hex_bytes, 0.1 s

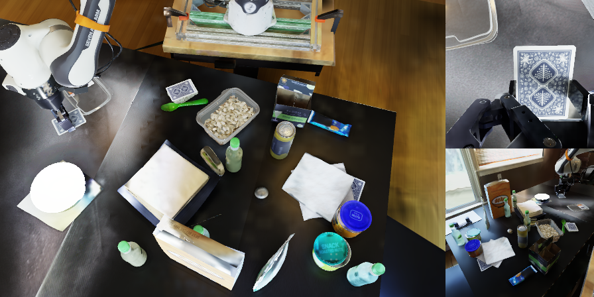R -471 903 544, -1 100 -1, 54 0 -84, 61. Camera 1001, 0 89 45, 100 0 0

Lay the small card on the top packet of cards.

8008008008007FE7F8C46
